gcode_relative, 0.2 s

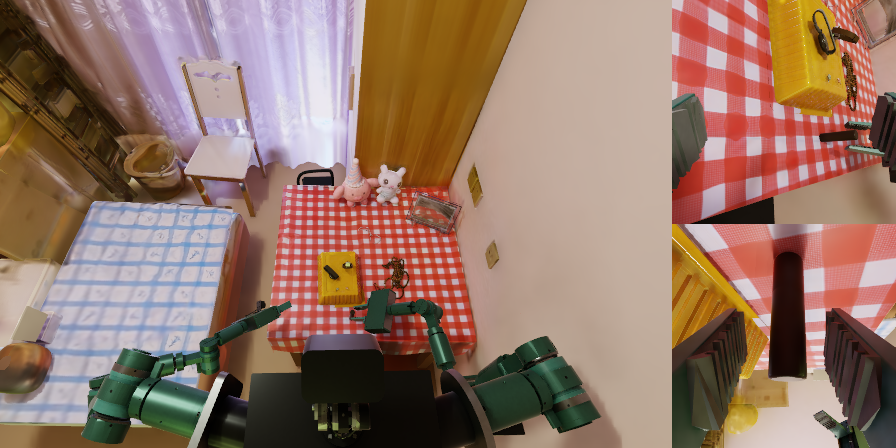R 361 -73 62, 18 69 -70, -97 25 -1, 38. L 359 208 148, 57 -62 -54, -6 -69 72, 79. Camera -95 8 1383, 55 -1 -83, -2 -100 0

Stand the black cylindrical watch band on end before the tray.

T1 G91 G1 X1.5 Y-1.1 Z0.2 A0.0 B0.0 C0.0 S44.3
T2 G91 G1 X0.0 Y0.0 Z0.0 A0.0 B0.0 C0.0 S80.0
